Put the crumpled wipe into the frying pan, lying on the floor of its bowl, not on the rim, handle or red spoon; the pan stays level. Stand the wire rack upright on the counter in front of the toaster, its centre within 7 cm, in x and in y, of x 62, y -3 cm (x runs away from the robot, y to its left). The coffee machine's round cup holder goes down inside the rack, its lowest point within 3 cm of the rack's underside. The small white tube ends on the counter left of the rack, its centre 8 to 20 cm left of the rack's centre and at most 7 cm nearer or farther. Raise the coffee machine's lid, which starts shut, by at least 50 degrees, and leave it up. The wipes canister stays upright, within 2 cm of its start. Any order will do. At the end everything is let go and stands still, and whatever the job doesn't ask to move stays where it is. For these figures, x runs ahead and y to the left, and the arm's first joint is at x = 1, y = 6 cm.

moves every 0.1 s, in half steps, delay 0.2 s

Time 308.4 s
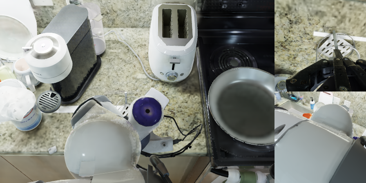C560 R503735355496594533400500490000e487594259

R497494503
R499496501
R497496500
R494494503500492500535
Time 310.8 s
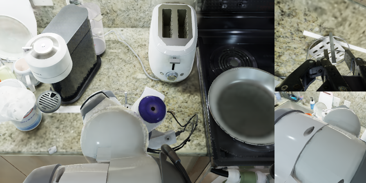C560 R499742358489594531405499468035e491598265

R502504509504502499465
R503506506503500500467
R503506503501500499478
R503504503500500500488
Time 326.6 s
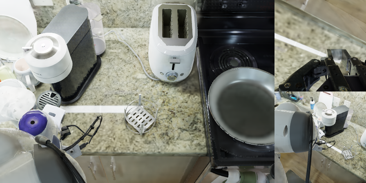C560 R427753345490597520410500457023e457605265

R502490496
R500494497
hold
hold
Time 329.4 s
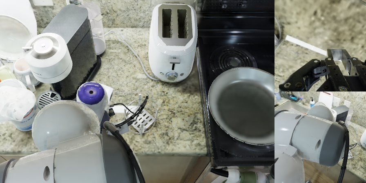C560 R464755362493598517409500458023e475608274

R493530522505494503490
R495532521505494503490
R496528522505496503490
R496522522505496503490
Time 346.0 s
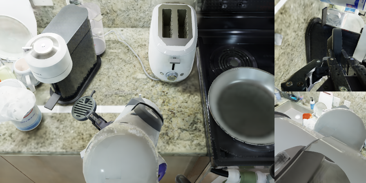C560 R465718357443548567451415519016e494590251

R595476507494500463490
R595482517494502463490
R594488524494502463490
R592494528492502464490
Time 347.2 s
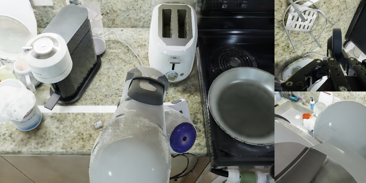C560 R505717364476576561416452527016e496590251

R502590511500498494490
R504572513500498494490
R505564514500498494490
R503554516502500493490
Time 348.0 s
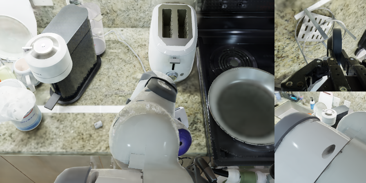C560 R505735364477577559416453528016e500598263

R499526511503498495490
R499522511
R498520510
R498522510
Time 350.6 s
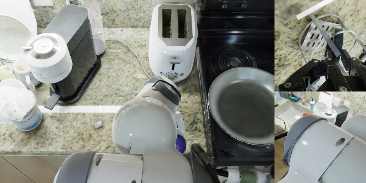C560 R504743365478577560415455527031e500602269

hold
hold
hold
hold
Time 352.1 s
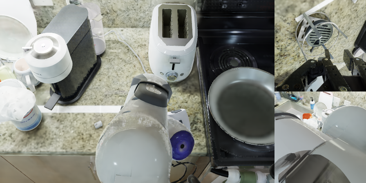C560 R502723356475579557418452531031e494590251

R446460454476508518500
R430448461470512524500
R422448476467512526500
R414446491465514526500
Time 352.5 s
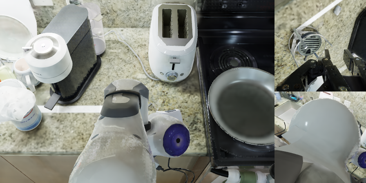C560 R494716351470582549424448539031e490586241

R422452500468514524500
R424454511468514524500
R425456521466516525500
R432460526468514524500
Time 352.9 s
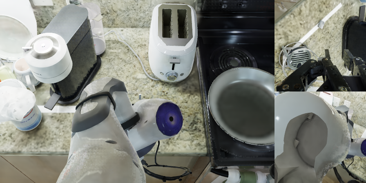C560 R482708350461584539433446550031e487584236

R430460533466514522500
R427460536465514524500
R430466536466514522500
R428468540465514524500
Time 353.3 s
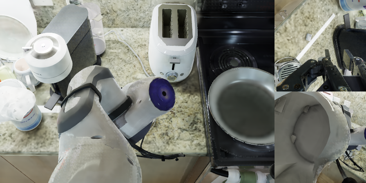C560 R471701353453583530442445561031e487584236

R427470541462514523500
R433474539463512522500
R431472543463512522500
R428472543462512523500
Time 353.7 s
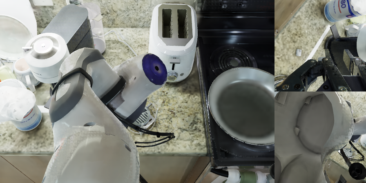C560 R460694358444580521453448571031e487585240

R434474540465512521500
R433472542462512521500
R428470543461512522500
R433472542462512521500
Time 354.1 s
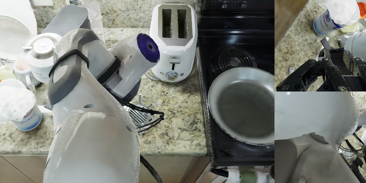C560 R449688362435575514462453580031e489587245

R431472546462512521500
R428470548462512523500
R431472549463512522500
R431474561465514524500
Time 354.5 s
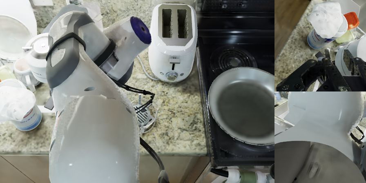C560 R439681367428569506471461587031e489590252

R434478570465514524500
R432480577463512525500
R450490564469510517500
R455496573471508515500
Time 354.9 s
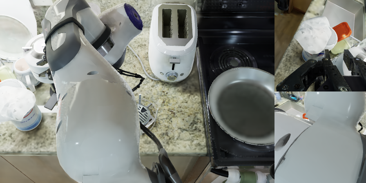C560 R429676374421561502479470593031e490595260

R456498580471508515500
R450494591471510518500
R460500579474508516500
R456516574475508514500
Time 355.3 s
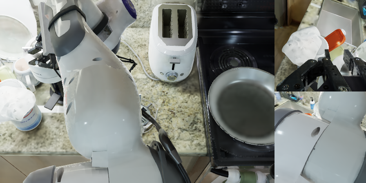C560 R422673383416555499484477596031e491602269

R458528567475506511500
R457532563477506510500
R460532554478504509500
R471536539483504508500
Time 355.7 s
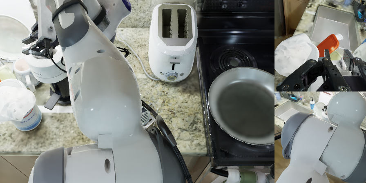C560 R416675391413549498488483598031e490610277

R479538527486504505500
R485536516487502501500
R488532511489504499500
R490530509489504499500
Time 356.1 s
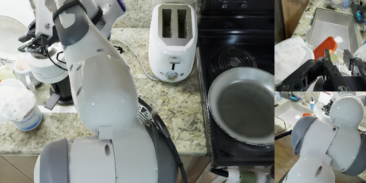C560 R412679395412546496488486598031e489616282

R492526509490504498500
R492526509490504498500
R492530512490504498500
R492530512492504500500
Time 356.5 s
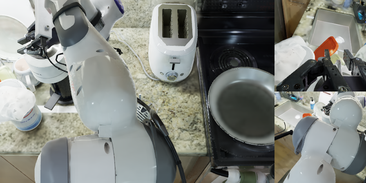C560 R411680395411546496488486598031e489617283

R494528511492504500500
R495524512493506498500
R498520513493506498500
R498518513493506498500
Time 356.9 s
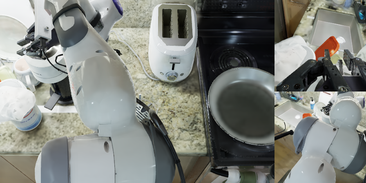C560 R410682395411546495488487598031e489618284

R498518513493504498500
R498518513493504498500
R497516511493504498500
R498512510495504497500
R500508506
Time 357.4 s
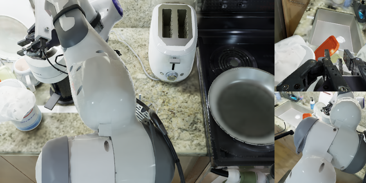C560 R410683396411546495489488599031e489619284

hold
hold
R503500497
R502500496
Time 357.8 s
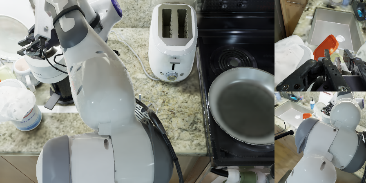C560 R409684397411546496490490599031e488620285

R502500496
R502500496
R502500496
hold
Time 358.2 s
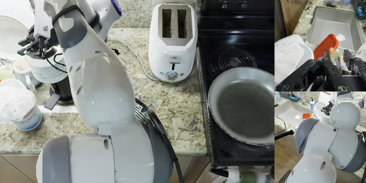C560 R409684397412547496490490599031e488620285

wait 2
R502500496500500500468
R502500496500500500468
R502500496500500500471
R502500496500500500481
R502500493499498501490
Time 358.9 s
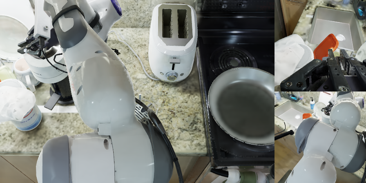C560 R409684397412547496491490599010e488620285

R502500493499498501490
R502500493499498501490
R502500493
R502500493
R502500493
R502500493
R503494495493498504490
R503490495490498507490
R503484497484498509490
R504478499479498513490
R506474500475496514490
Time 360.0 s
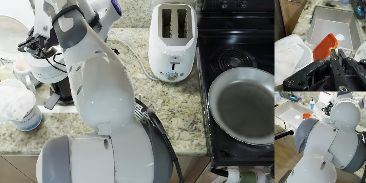C560 R410684397412547496491492599010e488621286

R504468502475496517490
R504464504475496517490
R504462507475498517490
R505460509475498517490
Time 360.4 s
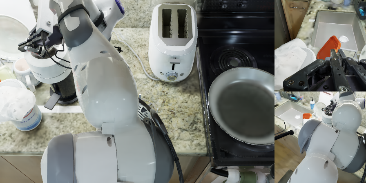C560 R410683397410542492491501600009e489624287

R507460510475498517490
R508458512476498518490
R508458515476498518490
R509458516476498518490
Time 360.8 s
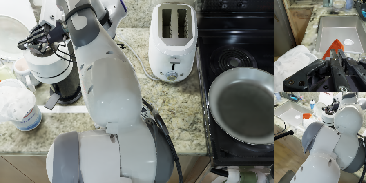C560 R410681397408537488491511599009e490629290

R509458516476498518490
R510458518478498517490
R513458518479498519490
R512462516485498516490
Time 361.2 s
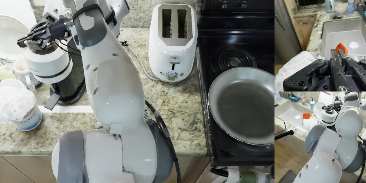C560 R410679398406531484490521597009e490634292

R511466515489500512490
R511470515495500510490
R509472513497500508490
R509472513498500507490
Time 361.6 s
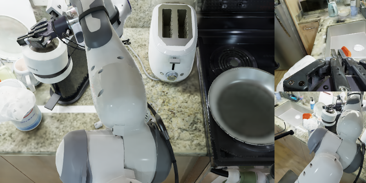C560 R411677399405527482489526596009e490639294

R509472513498500507490
R509474513500500506490
R509474513500500506490
R509474513500500506490
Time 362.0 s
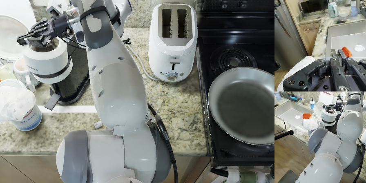C560 R411677399405526481489527596009e490640294

R509474513500502506490
R509474513500502506490
R508474512500502506490
R508474512500502506490
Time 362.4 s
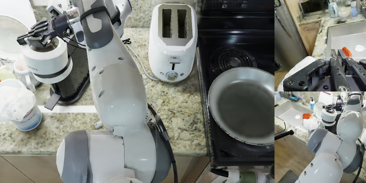C560 R411677399405526481488527596009e490640294

R509474513500502506490
R508474512500502506490
R508474512500502506490
R509474513500502506515
R509474513500502506515
R508474512500502506515
R506480516501504504507
R498490515
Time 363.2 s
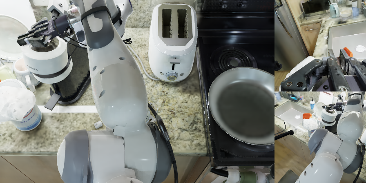C560 R412675398405525480487527595024e491640294

R491498511
R491504508
R491508508
R493508507
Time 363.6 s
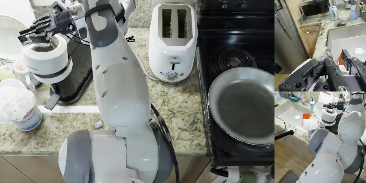C560 R413673399405524481488526596024e491640294

R495508507
R498504507
R495492488509504498500
R490478468516506494500
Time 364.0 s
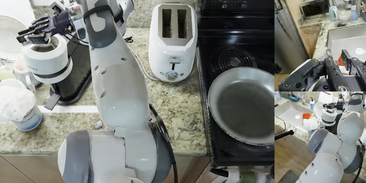C560 R412674400405523481488527596024e490640294

R489474440530510489500
R491472409541512482500
R505492394547514477475
R520524378547514471475
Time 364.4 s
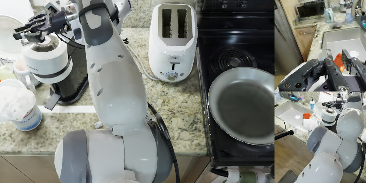C560 R408669401404524490494515599024e490631290

R528568363543514470477
R528588376527508476488
R531588381528510475500
R536568396537512475500
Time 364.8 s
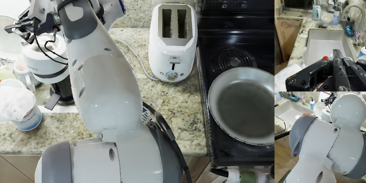C560 R407666393406533504502492600000e490610278

R537548400547516474500
R537540397551516473500
R539540393551516470500
R543546395553516469500
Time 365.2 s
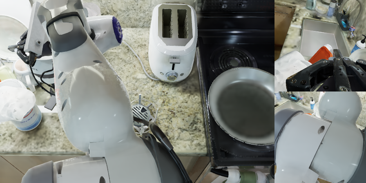C560 R408673385409537518509474596000e489600267

R547552399553516469500
R550562412553516469500
R552570424553516469500
R556580437551516467500
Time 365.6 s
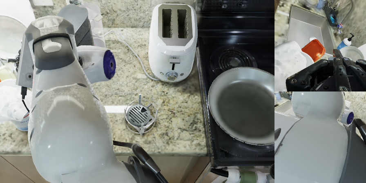C560 R410677377415538537515451586000e486592256

R554584446551516467500
R552586453551516467500
R551586458551514467500
R550586460551514467500
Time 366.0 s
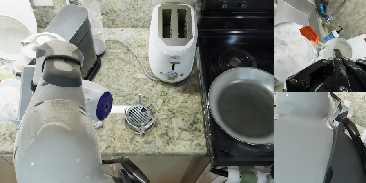C560 R414687373424535554517430569000e484590252

R549588464551514467500
R544572490544510474500
R539556514535508476500
R532534533524504482500
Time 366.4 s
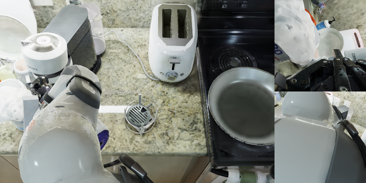C560 R418697371432529568514415550000e484592255

R526518544516502485500
R517506546511498488500
R513502545508498491500
R511508525505496488500
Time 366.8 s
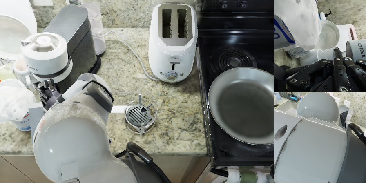C560 R421700377435525572513410543000e486595260

R509516508502496487500
R510520493501496486500
R511518488502496487500
R512498487502494485500
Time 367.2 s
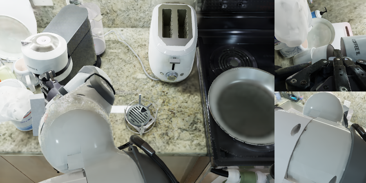C560 R421699382436523573514410541000e486597263

R513478488502492485500
R510454491502492485500
R510432491502492485500
R512412492502494487500
